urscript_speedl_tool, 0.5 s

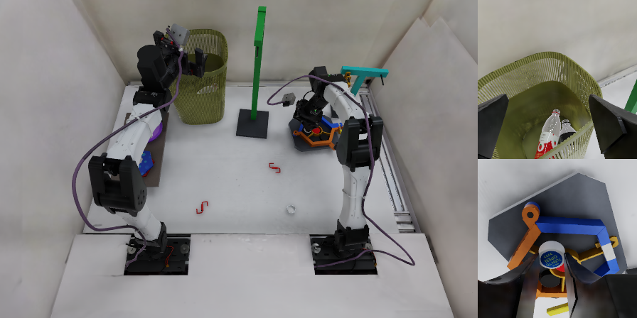R 275 866 650, -27 96 10, 30 -2 95, 28. L -145 557 711, 41 -8 91, 91 13 -40, 90. Camera 943, 0 87 50, 100 0 0

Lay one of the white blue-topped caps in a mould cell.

speedl(in_tool([-0.002, 0.001, -0.001, 0.00, 0.00, 0.00]), a=5) # right
rq_move(205) # right
speedl(in_tool([0.000, 0.000, 0.000, 0.00, 0.00, 0.00]), a=5) # left
rq_move(0) # left
